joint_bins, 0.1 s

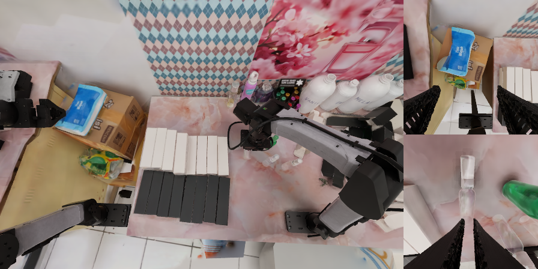R joints 40 113 87 -68 0 44, 266 -177 63, -8 -5 -100, -8 -100 6, 17. L joints 13 76 99 -84 6 10, 274 445 314, 49 1 -87, 1 -100 0, 94. Camera 67 -3 705, 36 3 -93, 3 -100 -2

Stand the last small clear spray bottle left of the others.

124 135 137 121 122 124 125 128 128 128 128 128 128 255
